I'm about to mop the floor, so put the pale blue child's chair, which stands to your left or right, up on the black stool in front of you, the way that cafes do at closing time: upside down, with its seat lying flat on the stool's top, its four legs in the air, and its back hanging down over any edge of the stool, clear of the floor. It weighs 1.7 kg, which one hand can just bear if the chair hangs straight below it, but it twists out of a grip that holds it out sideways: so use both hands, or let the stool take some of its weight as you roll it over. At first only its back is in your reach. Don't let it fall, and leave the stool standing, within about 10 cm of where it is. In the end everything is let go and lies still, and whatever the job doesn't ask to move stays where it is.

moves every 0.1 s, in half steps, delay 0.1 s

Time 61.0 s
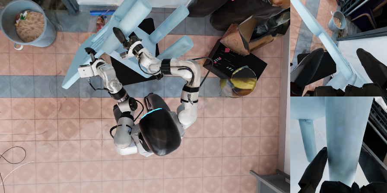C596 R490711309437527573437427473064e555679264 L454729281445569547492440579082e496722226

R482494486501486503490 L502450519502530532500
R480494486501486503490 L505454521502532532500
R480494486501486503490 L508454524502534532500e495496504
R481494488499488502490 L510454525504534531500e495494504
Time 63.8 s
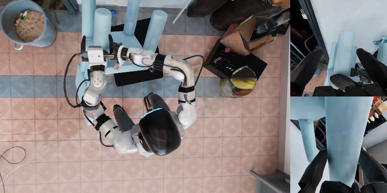C596 R466711289406528521465430438064e547680263 L470685293496523597600506502082e463702223

R488484496495496506490 L509496496498510504500
R488484496495496506490 L506494496498508504500
R490484497495498506490 L506492496498508504500e485484490
R494484499495500506490 L499494497e486486488
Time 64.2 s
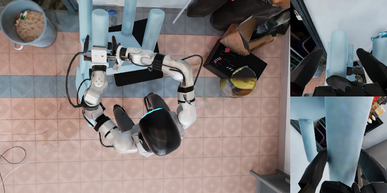C596 R465711287406528517467431436064e546680263 L473685293501525597599512496082e462701223

R496484503494502508490 L498494499
R498484504494504508490 L498492499502500492500
R498484504494504508490 L492490498502498492500
R497484505492504507490 L491490500504498493500
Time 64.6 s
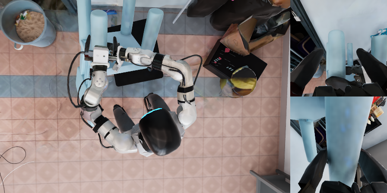C596 R464711287405528516468431435064e546680263 L474685293502526597599514495082e461699222

R499486506493504505490 L492490498504500493500
R500490504495502504490 L494492499504500493500
R500496500 L494496499
L496500500
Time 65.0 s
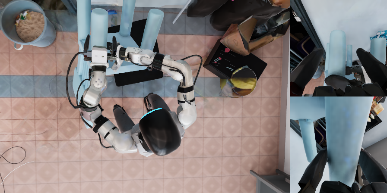C596 R464709288405526517469428438064e546680263 L473684292503524597599511495082e461699221

hold
hold
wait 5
L497502501491498500500
L494504504483498503500
